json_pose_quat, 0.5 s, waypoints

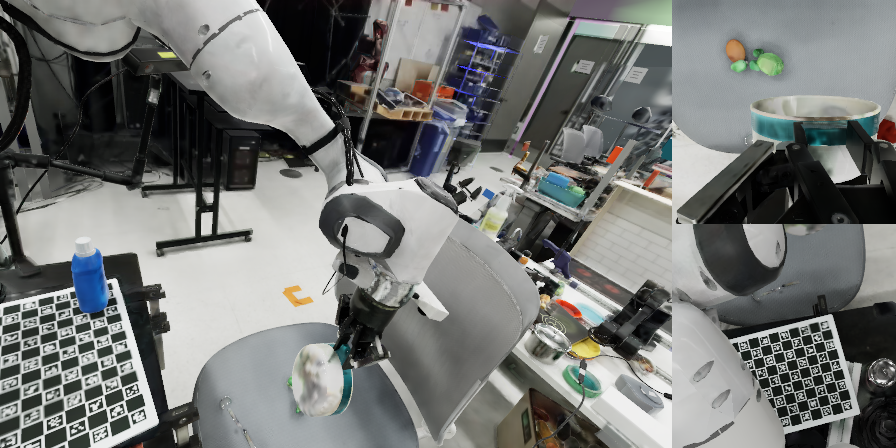R 621 -123 172, -11 7 -99, -13 -99 -6, 36. Camera 312 -400 657, 54 69 -49, 84 -50 22
{"arm": {"position": [0.621, -0.123, 0.172], "rotation": [0.033, -0.996, 0.064, 0.056], "gripper": 0.036}}

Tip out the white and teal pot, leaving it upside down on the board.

{"arm": {"position": [0.614, -0.122, 0.176], "rotation": [0.039, -0.996, 0.056, 0.059], "gripper": 0.000}}
